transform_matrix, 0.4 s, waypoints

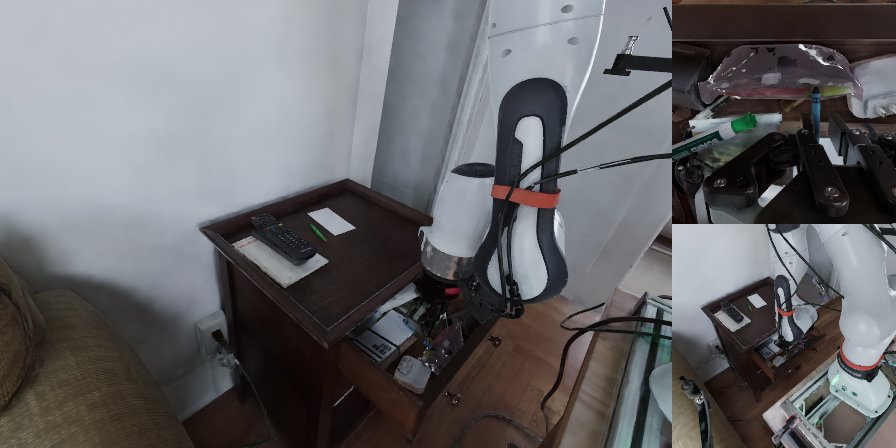R 349 1 191, 0 0 -100, -1 100 0, 21. Camera 185 462 691, 58 -62 -52, -69 -72 8
matrix: -1.000 -0.012 -0.003 0.349 -0.012 1.000 -0.003 0.001 0.003 -0.003 -1.000 0.191; gripper: 0.021

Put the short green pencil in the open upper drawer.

matrix: -1.000 -0.011 -0.003 0.341 -0.011 1.000 -0.001 -0.001 0.003 -0.001 -1.000 0.283
